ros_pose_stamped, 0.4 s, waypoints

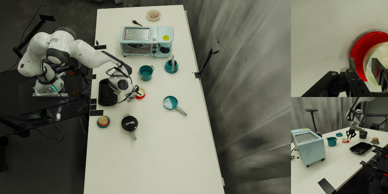R 592 -264 46, 24 21 -95, 72 61 32, 30. Camera 474 -960 1403, 12 43 -89, 96 -29 -1
pose: {position: {x: 0.5919, y: -0.2636, z: 0.0456}, orientation: {x: 0.415, y: 0.896, z: 0.147, w: 0.066}}
gripper: {position: 0.0303}

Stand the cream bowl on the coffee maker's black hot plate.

pose: {position: {x: 0.6046, y: -0.2641, z: 0.0387}, orientation: {x: 0.421, y: 0.889, z: 0.159, w: 0.079}}
gripper: {position: 0.0300}
